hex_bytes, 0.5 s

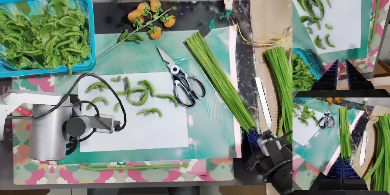R 282 1005 -47, -38 70 60, 85 0 53, 5. L -189 943 -9, 0 100 1, -10 1 -99, 26. Camera 1020, 0 100 5, 100 0 0

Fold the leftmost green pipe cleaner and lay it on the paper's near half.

9117C071880A8027F3FFF800800800800800800BE4
